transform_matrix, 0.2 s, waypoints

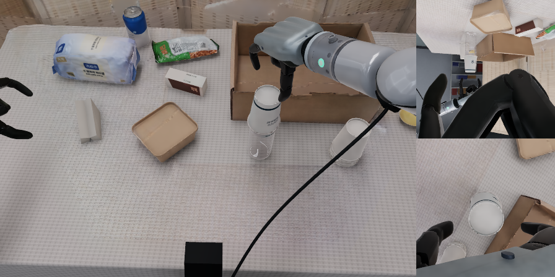R 433 -92 251, -10 20 -97, 87 49 1, 79, tips -3 88 132, -11 151 143, -18 80 87, -32 84 75, -49 86 65. L 356 359 232, 30 -84 -45, 94 34 -1, 93, tips 25 72 138, 40 153 144, 31 82 79, 47 86 69, 60 82 58. Camera -11 -21 729, 55 6 -84, 6 -100 -4
right matrix: -0.478 0.873 -0.101 0.433 0.849 0.488 0.200 -0.092 0.224 0.010 -0.974 0.251; gripper: 0.079; thumb: -0.003 0.088 0.132; index: -0.011 0.151 0.143; middle: -0.018 0.080 0.087; ring: -0.032 0.084 0.075; little: -0.049 0.086 0.065
left matrix: -0.167 0.940 0.299 0.356 0.419 0.342 -0.841 0.359 -0.893 -0.015 -0.451 0.232; gripper: 0.093; thumb: 0.025 0.072 0.138; index: 0.040 0.153 0.144; middle: 0.031 0.082 0.079; ring: 0.047 0.086 0.069; little: 0.060 0.082 0.058

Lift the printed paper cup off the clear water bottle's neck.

right matrix: -0.482 0.869 -0.109 0.434 0.847 0.494 0.195 -0.087 0.223 0.002 -0.975 0.250; gripper: 0.078
left matrix: -0.173 0.940 0.295 0.357 0.411 0.341 -0.845 0.359 -0.895 -0.025 -0.446 0.232; gripper: 0.092
